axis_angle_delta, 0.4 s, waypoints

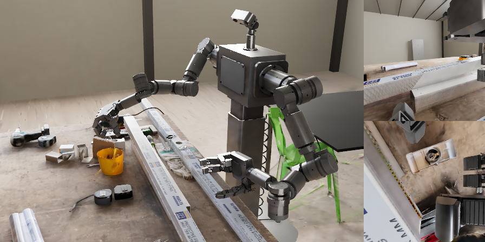R 608 -279 88, -26 11 -96, -38 90 21, 81, tips -60 -48 147, -83 -140 146, -60 -160 143, -6 -90 64. L 367 427 130, 93 1 -36, 13 -94 32, 129, tips -62 47 147, -95 192 126, -74 219 119, -11 105 32. Camera 943 1678 861, -32 -88 -34, -94 34 0

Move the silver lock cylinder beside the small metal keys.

right position: -0.2 0.1 -5.2; rotation: -0.74 -0.25 -0.62 3.3; gripper: 8.3; thumb: 0.0 0.0 0.0; index: 0.0 0.0 0.0; middle: 0.0 0.0 0.0; ring: 0.0 0.0 0.0
left rotation: -0.13 -0.23 -0.96 0.1; index: 0.0 0.0 0.0
